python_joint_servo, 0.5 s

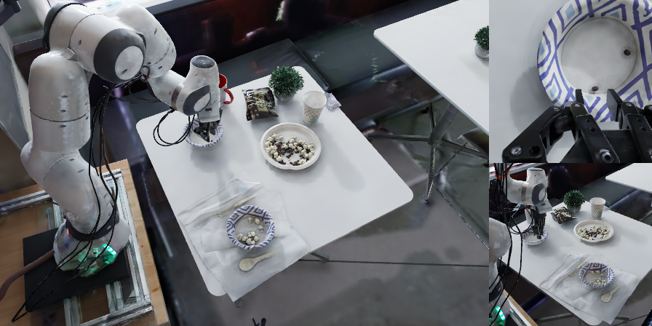R joints 29 20 3 -138 -1 159 88, 413 265 45, -1 1 -100, 81 58 0, 34. Camera 219 -604 1115, 21 54 -82, 93 -36 0
arm.servo_j([0.506, 0.352, 0.047, -2.414, -0.026, 2.768, 1.540])
arm.gripper.move(0.034)

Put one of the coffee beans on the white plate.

arm.servo_j([0.552, 0.394, 0.020, -2.390, -0.053, 2.790, 1.657])
arm.gripper.move(0.022)
